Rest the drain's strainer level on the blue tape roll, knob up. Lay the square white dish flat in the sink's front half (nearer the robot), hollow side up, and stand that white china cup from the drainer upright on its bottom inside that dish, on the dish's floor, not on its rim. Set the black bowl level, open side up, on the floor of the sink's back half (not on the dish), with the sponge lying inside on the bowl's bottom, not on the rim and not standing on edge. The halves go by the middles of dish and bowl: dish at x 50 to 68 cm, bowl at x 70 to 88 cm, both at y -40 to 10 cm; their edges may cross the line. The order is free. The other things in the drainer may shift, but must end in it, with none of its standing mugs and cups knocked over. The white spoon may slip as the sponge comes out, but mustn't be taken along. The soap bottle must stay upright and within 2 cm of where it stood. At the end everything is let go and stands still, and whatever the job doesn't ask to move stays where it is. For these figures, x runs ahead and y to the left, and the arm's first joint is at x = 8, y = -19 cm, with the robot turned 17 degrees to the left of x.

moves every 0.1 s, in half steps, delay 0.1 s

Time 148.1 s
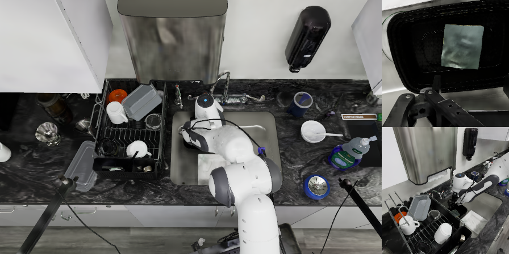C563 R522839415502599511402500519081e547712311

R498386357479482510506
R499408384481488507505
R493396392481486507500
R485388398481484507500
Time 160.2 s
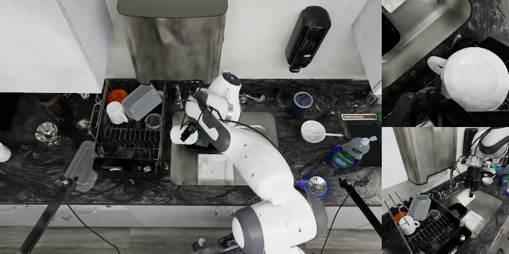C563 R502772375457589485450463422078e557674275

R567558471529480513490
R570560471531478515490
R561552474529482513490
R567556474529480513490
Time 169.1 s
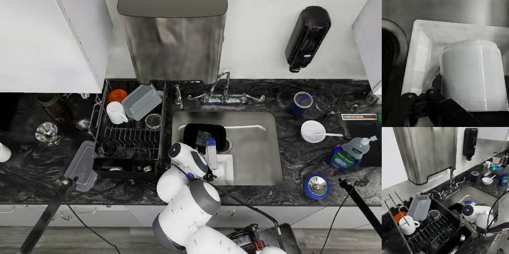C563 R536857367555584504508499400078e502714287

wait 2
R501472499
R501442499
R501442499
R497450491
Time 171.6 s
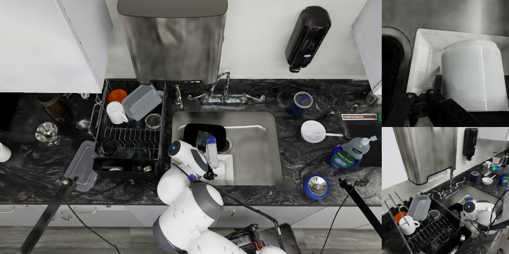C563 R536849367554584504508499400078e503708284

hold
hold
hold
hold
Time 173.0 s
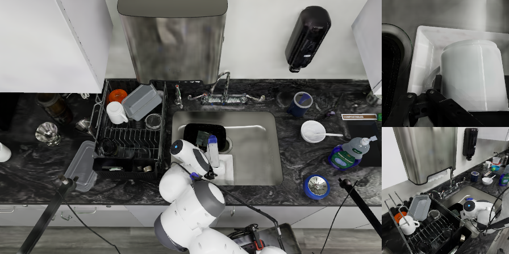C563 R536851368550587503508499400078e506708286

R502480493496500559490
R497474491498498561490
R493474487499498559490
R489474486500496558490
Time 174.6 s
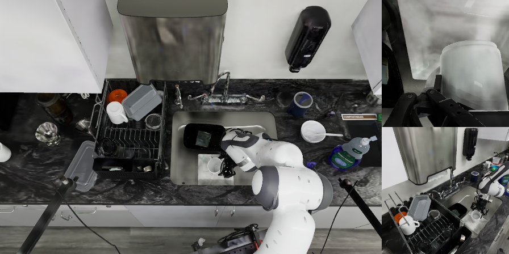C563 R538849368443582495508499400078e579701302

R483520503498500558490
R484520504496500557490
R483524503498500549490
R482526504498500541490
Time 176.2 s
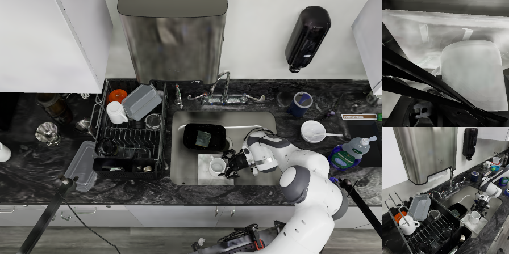C563 R537855369416554493508501400078e599722304

R499504493
R501504496
R503504497
R503504497
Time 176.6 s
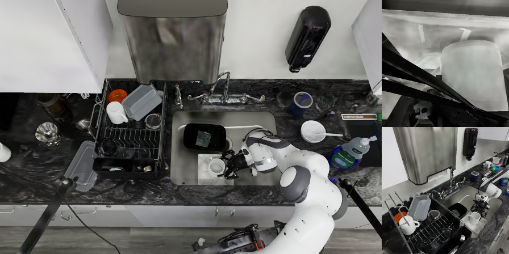C563 R536855368416554493508500400078e600722304

R503504497
R503502497
R503502497
R501502496
R500502497
R500502497
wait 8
R501502499500500497514
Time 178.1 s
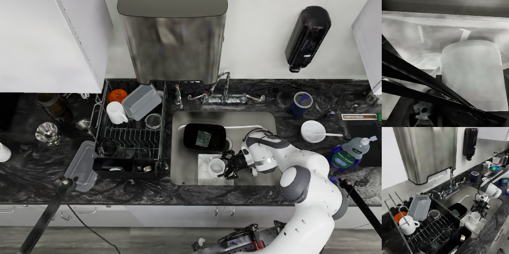C563 R536855368416554493508500400078e600722304

R501502499500500497510
R501500499500500497510
hold
R518474505
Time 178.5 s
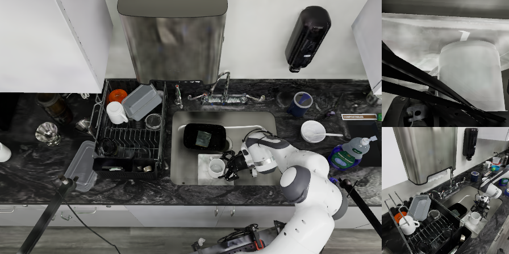C563 R536856367416554493508499400088e600722304

R537450509e516466476
R551428509e518452466
R559410507
R551392501500500497500
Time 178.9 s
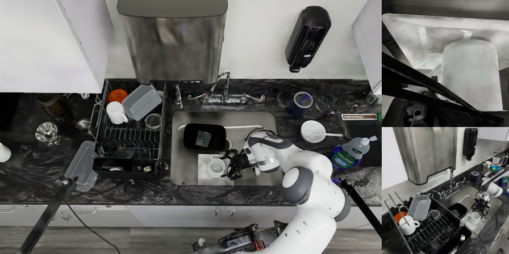C563 R541853369418556494508500400088e601719302

R541384496499498490500
R521370493499498479500
R507358490499498467500
R500352486499498459500
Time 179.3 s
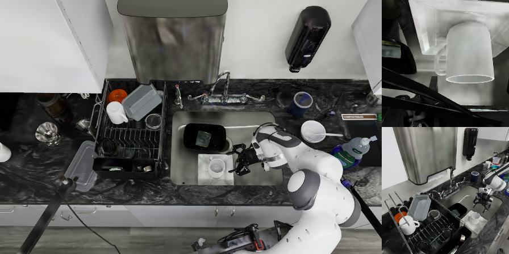C563 R548837371422562495507501400088e598705295

R502352484501498452500
R502394484502498462500
R499432484500500475500
R500470486500500486500
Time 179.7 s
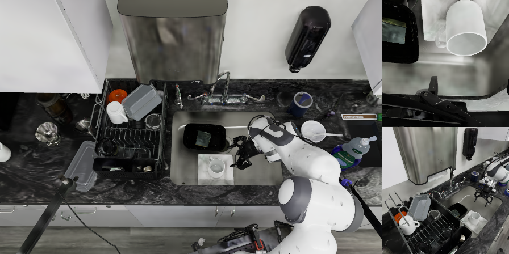C563 R548821370433574494509500400088e589690289

R503494492499502493500
R503502497
hold
R500496506
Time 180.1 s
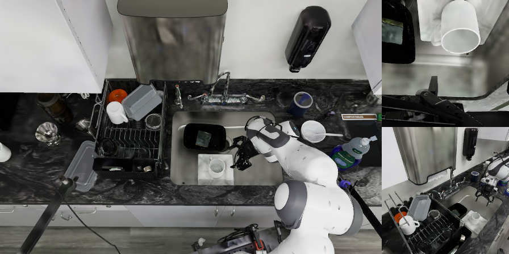C563 R548819368436577494509499400088e585686286

R500494506
R500494506
R500494506
R499494504
R499496504
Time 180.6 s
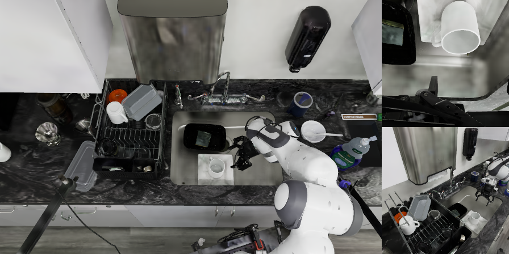C563 R548819368436577494508499400088e585686286

R499496504
hold
hold
hold
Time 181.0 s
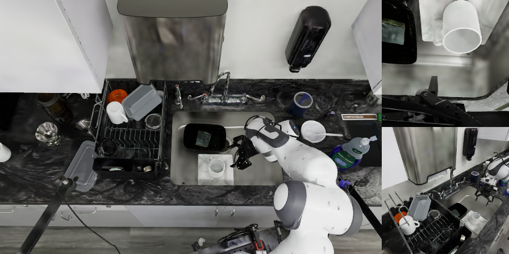C563 R548818369437577495508500400088e585686286

hold
hold
hold
hold
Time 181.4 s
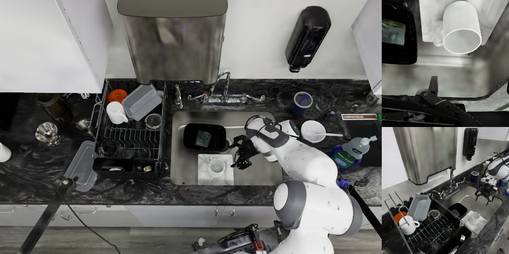C563 R549818369437577495508500400088e585686286

hold
hold
hold
hold
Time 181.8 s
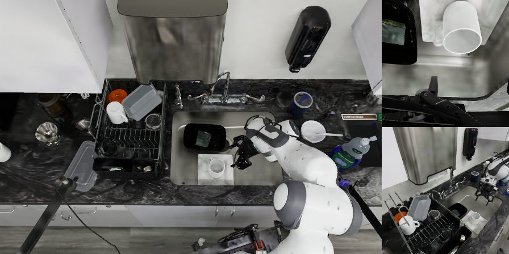C563 R548818369437577495508500400088e585686286

hold
hold
hold
hold
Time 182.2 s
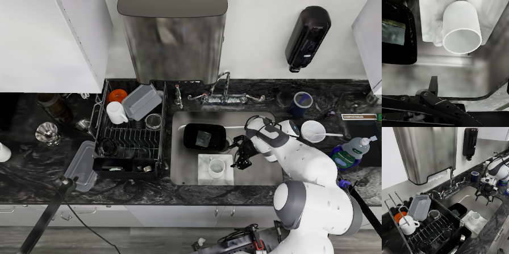C563 R548818369437577495508500400088e585686286

done
